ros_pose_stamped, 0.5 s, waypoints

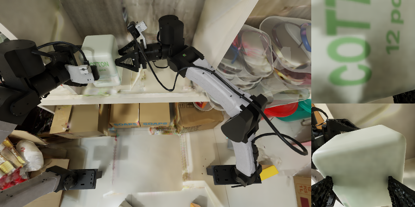R 394 115 663, -7 99 -11, 92 2 -40, 80. L 385 237 662, 84 -32 -44, -47 -2 -88, 84. Camera 51 6 1038, 40 -2 -92, -3 -100 1
right_pose: {position: {x: 0.3941, y: 0.1148, z: 0.6626}, orientation: {x: -0.609, y: -0.430, z: -0.346, w: 0.569}}
right_gripper: {position: 0.0801}
left_pose: {position: {x: 0.3850, y: 0.2371, z: 0.6621}, orientation: {x: -0.544, y: 0.652, z: -0.460, w: 0.260}}
left_gripper: {position: 0.0838}

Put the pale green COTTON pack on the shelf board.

right_pose: {position: {x: 0.4043, y: 0.1209, z: 0.6091}, orientation: {x: -0.586, y: -0.443, z: -0.365, w: 0.572}}
right_gripper: {position: 0.0806}
left_pose: {position: {x: 0.3937, y: 0.2055, z: 0.6292}, orientation: {x: -0.490, y: 0.662, z: -0.516, w: 0.235}}
left_gripper: {position: 0.0831}
